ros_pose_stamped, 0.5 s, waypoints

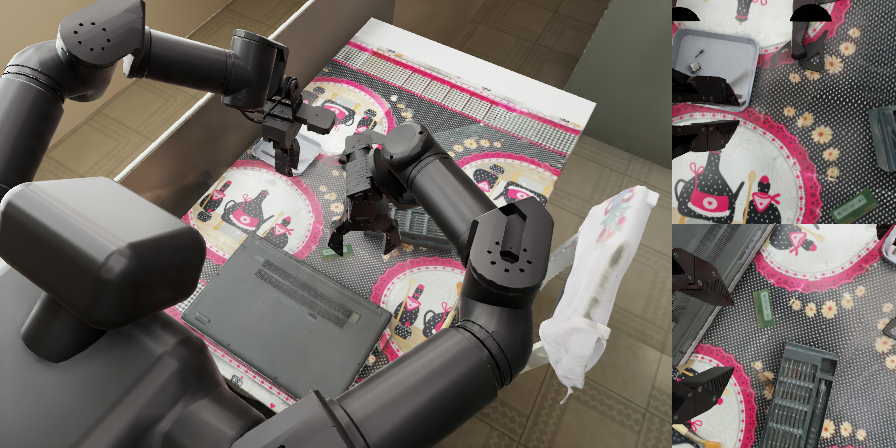R 435 -80 79, 0 -1 -100, 56 -83 0, 80. L 549 186 44, 4 1 -100, -99 -16 -4, 19. Camera 9 -286 933, 45 28 -85, 54 -84 0
right_pose: {position: {x: 0.4348, y: -0.0797, z: 0.0786}, orientation: {x: 0.957, y: 0.291, z: -0.001, w: 0.003}}
right_gripper: {position: 0.0804}
left_pose: {position: {x: 0.5487, y: 0.1863, z: 0.0439}, orientation: {x: -0.760, y: 0.650, z: -0.012, w: 0.015}}
left_gripper: {position: 0.0192}

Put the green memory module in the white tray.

right_pose: {position: {x: 0.4418, y: -0.1912, z: 0.0969}, orientation: {x: 0.991, y: 0.136, z: -0.002, w: 0.002}}
right_gripper: {position: 0.0810}
left_pose: {position: {x: 0.4939, y: 0.0836, z: 0.0527}, orientation: {x: -0.850, y: 0.526, z: -0.008, w: 0.009}}
left_gripper: {position: 0.0419}
